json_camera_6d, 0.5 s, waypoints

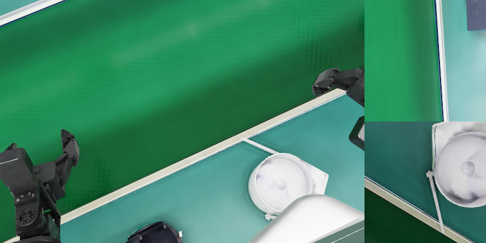R 295 -22 879, -19 22 96, -83 -56 -4, 92. L -291 27 922, -23 -64 74, 96 -28 6, 92. Camera 1055, 0 -26 -97
{"right": {"position": [0.295, -0.022, 0.879], "rotation": [-0.530, 0.797, -0.290, -0.825, -0.563, -0.038], "gripper": 0.092}, "left": {"position": [-0.291, 0.027, 0.922], "rotation": [-0.163, -0.721, -0.674, 0.959, -0.277, 0.065], "gripper": 0.092}}

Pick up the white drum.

{"right": {"position": [0.297, -0.010, 0.884], "rotation": [-0.411, 0.875, -0.254, -0.905, -0.425, 0.002], "gripper": 0.092}, "left": {"position": [-0.291, 0.027, 0.922], "rotation": [-0.163, -0.721, -0.674, 0.959, -0.277, 0.065], "gripper": 0.092}}
